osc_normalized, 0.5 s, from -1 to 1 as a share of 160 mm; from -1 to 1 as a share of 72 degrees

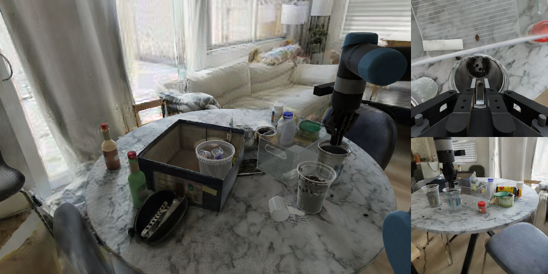R 413 -208 146, 0 0 -100, -17 -99 0, 9. Camera 107 520 520, 71 -53 -46, -61 -79 -3

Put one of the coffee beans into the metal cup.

[-0.004, -0.001, -0.117, 0.000, 0.000, 0.000, 1.00]
